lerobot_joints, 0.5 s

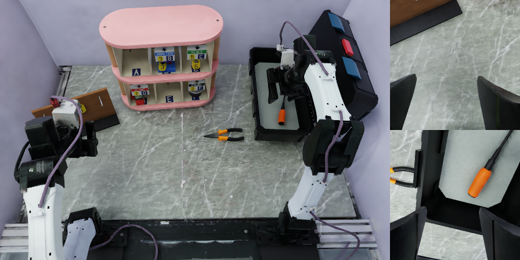R joints -3 109 105 -65 -9 -10, 419 -305 184, 39 14 -91, 17 -98 -7, 66. L joints 13 42 50 -48 13 10, 233 325 224, 81 -4 -59, -6 -100 0, 76. Camera -185 13 961, 52 -3 -85, -2 -100 2
{"right_j1.pos": -3.4, "right_j2.pos": 109.1, "right_j3.pos": 105.4, "right_j4.pos": -65.0, "right_j5.pos": -8.9, "right_j6.pos": -10.4, "right_grip.pos": 76, "left_j1.pos": 13.2, "left_j2.pos": 41.5, "left_j3.pos": 50.0, "left_j4.pos": -48.0, "left_j5.pos": 12.7, "left_j6.pos": 9.6, "left_grip.pos": 87}

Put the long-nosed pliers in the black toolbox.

{"right_j1.pos": 1.3, "right_j2.pos": 105.5, "right_j3.pos": 101.8, "right_j4.pos": -66.6, "right_j5.pos": -28.5, "right_j6.pos": -44.4, "right_grip.pos": 76, "left_j1.pos": 13.2, "left_j2.pos": 41.5, "left_j3.pos": 50.0, "left_j4.pos": -48.0, "left_j5.pos": 12.7, "left_j6.pos": 9.6, "left_grip.pos": 88}
